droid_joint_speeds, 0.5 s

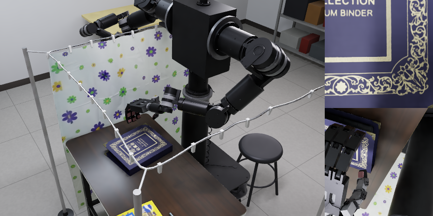R joints 126 -34 48 78 -88 135 151, 171 -556 351, -1 -2 -100, -66 75 -1, 117, tips -37 85 167, 68 210 227, 66 238 202, 64 257 169. L joints 53 109 147 54 108 34 55, 251 -148 152, -75 -42 -52, -66 50 56, 101, tips -30 -94 162, 19 -201 202, 12 -226 177, 12 -244 145. Camera 1128 1295 1386, -46 -68 -56, -83 56 0

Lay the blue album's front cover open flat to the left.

[0.00, 0.00, 0.00, 0.00, 0.00, 0.00, 0.00, 0.00, 0.000, 0.000, 0.000, 0.000, 0.000, 0.000, 0.000, 0.000, 0.000, 0.000, 0.000, 0.000, -0.08, 0.02, 0.12, -0.08, -0.06, -0.10, -0.05, 0.18, 0.000, 0.000, 0.000, 0.000, 0.000, 0.000, 0.000, 0.000, 0.000, 0.000, 0.000, 0.000]
